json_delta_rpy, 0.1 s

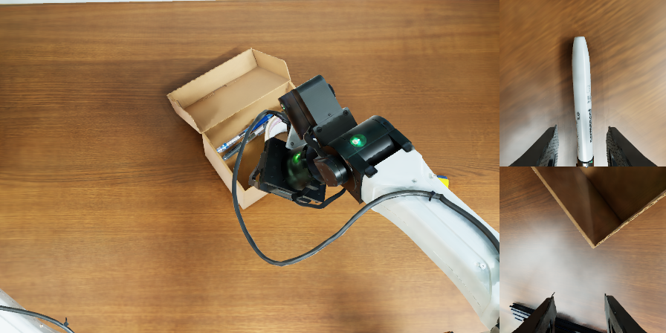R 283 -5 183, 11 50 -86, -20 -84 -51, 32. L 354 557 32, 14 -10 -99, -57 -82 1, 31. Camera 30 33 916, 36 -2 -93, -3 -100 1

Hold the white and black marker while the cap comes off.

{"right": {"position": {"x": -7.6, "y": 1.7, "z": 1.2}, "rotation": {"roll": 1.4, "pitch": -0.2, "yaw": 1.5}, "grip": 0.37}, "left": {"position": {"x": 0.1, "y": -0.1, "z": -1.9}}}
